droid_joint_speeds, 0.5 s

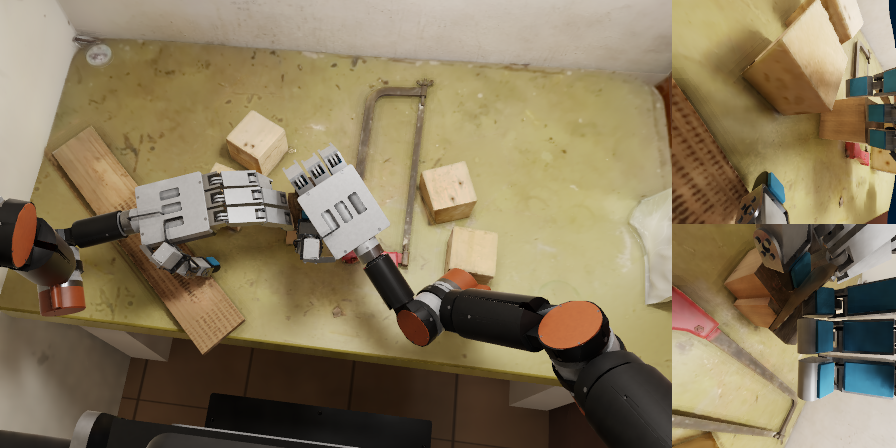R joints -48 105 143 33 -76 -70 -32, 499 52 99, 38 16 -91, -91 -10 -40, 0, tips -97 -75 129, -81 -84 113, -51 -89 94, -26 -104 88. L joints -5 90 100 -90 -109 -108 -3, 421 178 55, 13 -24 -96, 73 -63 25, 116, tips -102 47 144, -148 192 135, -118 207 134, -70 192 140. Camera 62 -55 1167, 35 4 -93, 12 -99 0

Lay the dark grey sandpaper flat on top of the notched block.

[-0.02, 0.01, -0.01, 0.00, 0.00, -0.02, -0.02, 1.00, 0.000, 0.000, 0.000, 0.000, 0.000, 0.000, 0.000, 0.000, 0.000, 0.000, 0.000, 0.000, 0.00, 0.00, 0.00, 0.00, 0.00, 0.00, 0.00, 0.21, 0.000, 0.000, 0.000, 0.000, 0.000, 0.000, 0.000, 0.000, 0.000, 0.000, 0.000, 0.000]
